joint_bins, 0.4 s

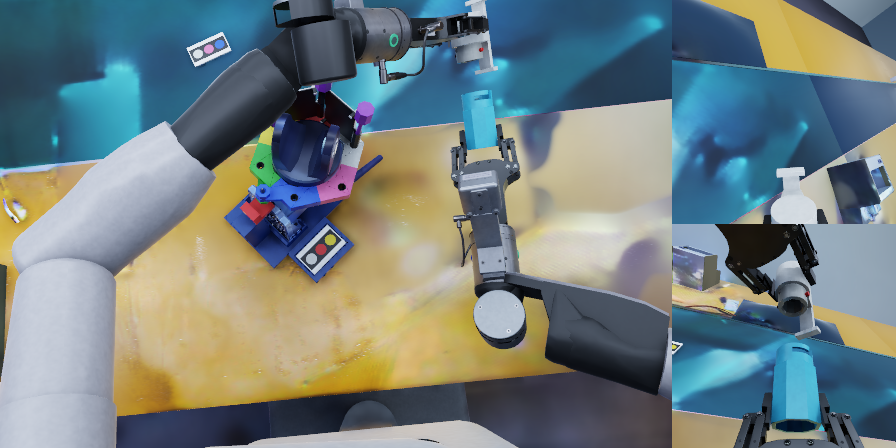R joints 20 57 -76 -117 36 -3 -72, 434 -206 156, 99 -9 -14, -5 -96 26, 42. L joints -70 8 72 -67 -126 31 29, 554 -184 241, 34 -73 -59, -31 -68 67, 42. Camera 151 -13 854, 25 3 -97, -9 -99 -6

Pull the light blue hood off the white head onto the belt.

102 126 156 130 154 124 146 0 128 128 128 128 128 128 128 0
